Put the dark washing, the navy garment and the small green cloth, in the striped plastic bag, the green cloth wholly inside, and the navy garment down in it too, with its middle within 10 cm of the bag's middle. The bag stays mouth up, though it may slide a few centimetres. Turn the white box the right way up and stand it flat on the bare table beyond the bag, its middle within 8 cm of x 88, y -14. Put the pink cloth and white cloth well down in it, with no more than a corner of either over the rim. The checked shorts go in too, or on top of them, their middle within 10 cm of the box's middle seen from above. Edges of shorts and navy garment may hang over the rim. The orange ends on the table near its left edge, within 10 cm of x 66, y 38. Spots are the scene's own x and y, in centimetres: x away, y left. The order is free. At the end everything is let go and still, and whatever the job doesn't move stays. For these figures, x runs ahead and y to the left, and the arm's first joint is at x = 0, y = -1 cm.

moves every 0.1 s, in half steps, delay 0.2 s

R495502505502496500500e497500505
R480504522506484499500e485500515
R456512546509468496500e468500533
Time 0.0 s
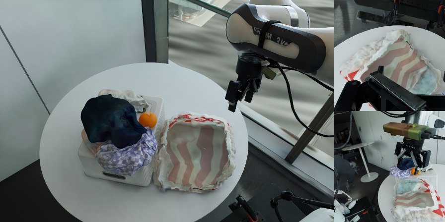C549 R556649379496596472426478436088e584568284

R425520573515448495500e449502558
R397532597517428492500e431508580
R368546613517412492500e417514601
R341560619515400495500e409524615
R316572618514392499500e407536623
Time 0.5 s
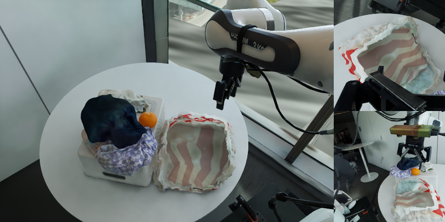C549 R542652389505598482450486415088e577569290

R299580607511386506500e411544625
R290580590508388511500e417552621
R292576572507392513500e427558613
R303566557505402515500e439558602
R327554544504416518500e451556588
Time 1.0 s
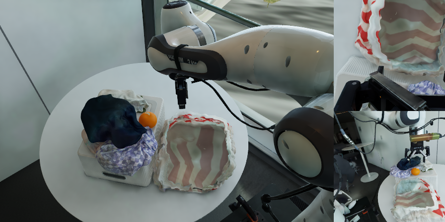C549 R507666402510599495509494401088e564573306

R362540535504432518500e464548571
R406522530503452514500e478536552
R450508525502472508500e490522533
R480496522501486506500
R494492520501492504500
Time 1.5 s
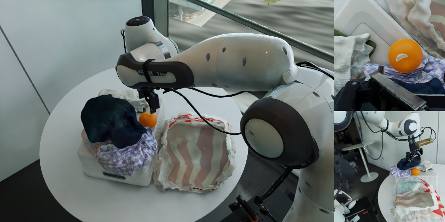C549 R479676406502600499553498415088e555581319

R499492515502494502500
R498492511
R496494509
R498496509
R499498506
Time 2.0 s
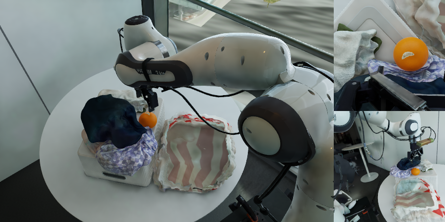C549 R477676408501600500556500417088e555582321

R501502504
hold
hold
hold
hold
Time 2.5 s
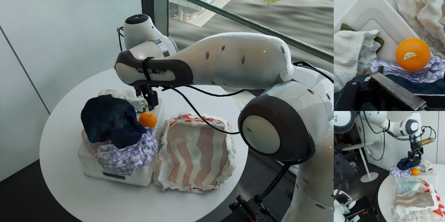C549 R477676409500600500557500418088e555583321

hold
R507518494
R514538487
R517560484
R521572481
R519560484
R516552489
R512542491
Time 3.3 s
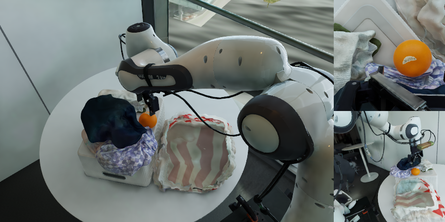C549 R478683407500600500557500418088e555583322

R511538494
R509534494
R509530496
R509528496
R510526498
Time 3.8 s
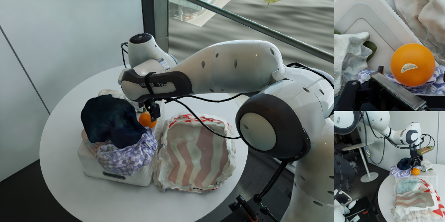C549 R479690406500600500558499419088e555584323

R510524498
R510524498
R510520498
R510514498502504500460
R510508498502504500460
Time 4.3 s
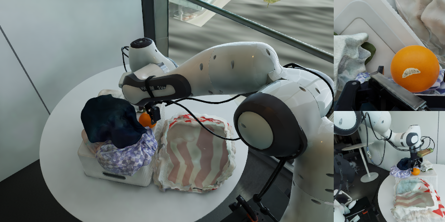C549 R479695406500600499558500419088e554585325

R510506498502504500460
R510504498502504500460
R509510496502504500460
R509508496500504500460
R509508496500504500460
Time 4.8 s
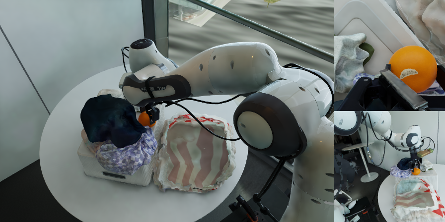C549 R479695406500600500558500419069e554585325

R509508496
R509508496
R509508496
R509508496
R509508496
R509508496
R509508496
R509508496
R509508496
R509508496
R509508496
R509508496
R509478496
R509450496
R509404496500506500490
R509362494500508500490
R509330484498510498490
R509318474498514500490
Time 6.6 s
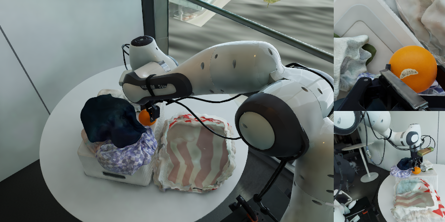C549 R479690408500600501558501418069e555584323

R518336449496526501490
R524358430496538501490
R533404412494546501490
R541440400494552501490
R547476390494554501490
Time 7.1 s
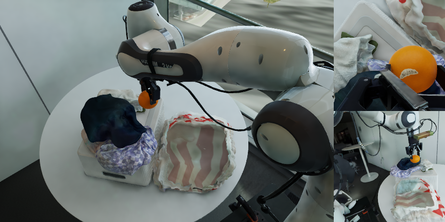C549 R482662405500600502546502411069e559577313

R554496387496556501490
R557510388496558501490
R555516391498558502490
R555522393500558502490
R554524395501558504490
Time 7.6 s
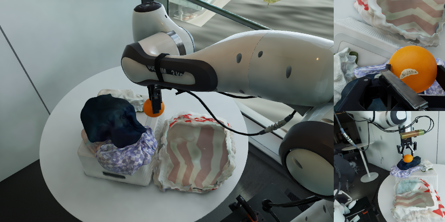C549 R488659389502600500515500401069e564571300

R541516420503542504490
R539518421503542504490
R538522417503546504490
R528518429501538504490
R531522424501540504490
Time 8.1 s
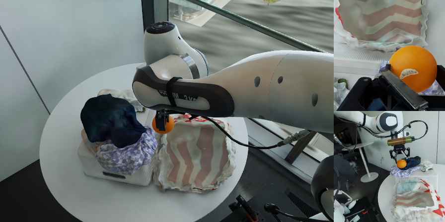C549 R496664376502600500486500401069e569568287

R532524420503542504490
R527518431503536505490
R530522426503538504490
R534526419503544504490
R527518433503536504490
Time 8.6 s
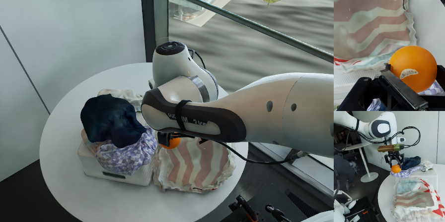C549 R502671365502600499463500407069e572568277

R530526428503538504490
R532530426503542505490
R525526436503538505490
R527536433503538504490
R527544433503538504490
